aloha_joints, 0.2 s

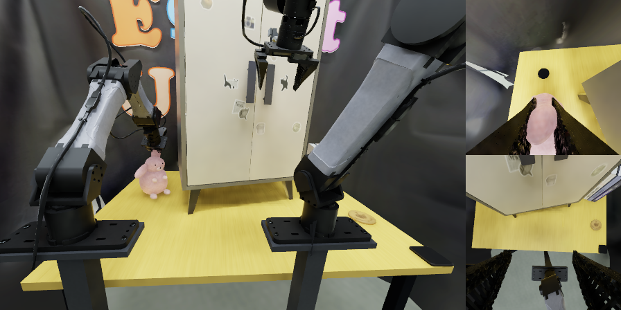R joints 24 64 92 -92 11 20, 190 -180 506, 47 0 -88, 1 -100 1, 94. L joints 2 138 99 -7 -4 7, 612 261 209, 68 9 -72, -1 -99 -13, 25. Camera -307 -13 447, 96 -11 -26, -10 -99 5
[0.027, 2.412, 1.730, -0.125, -0.077, 0.119, 0.27, 0.412, 1.109, 1.604, -1.609, 0.196, 0.347, 1.00]

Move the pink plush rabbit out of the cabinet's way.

[0.042, 2.298, 1.643, -0.148, -0.065, 0.130, 0.00, 0.092, 1.167, 1.540, -1.368, 0.032, -0.067, 1.00]
